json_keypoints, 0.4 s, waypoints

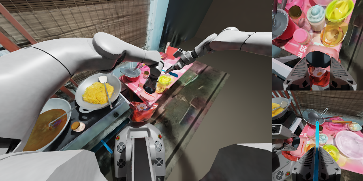R 625 -275 142, 31 43 -85, 81 -58 0, 15. L 522 -112 0, 22 1 -98, -46 -88 -11, 103. Base. Head 0 54. Camera 55 23 619, 60 -1 -80, -3 -100 -1
{"right": {"points": [588.0, -327.0, 243.7, 611.3, -265.1, 142.1, 639.3, -285.3, 142.1]}, "left": {"points": [496.3, -113.2, 117.7, 494.0, -165.8, -6.5, 550.3, -57.3, 7.4]}, "base": [0.0, 0.0, 0.000], "head": [0.000, 0.939]}

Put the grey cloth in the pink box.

{"right": {"points": [588.0, -327.2, 243.9, 613.4, -266.7, 142.3, 637.1, -283.8, 142.3]}, "left": {"points": [493.8, -112.8, 112.0, 491.4, -163.6, -12.0, 545.8, -58.3, 1.1]}, "base": [0.1, -0.2, 0.000]}
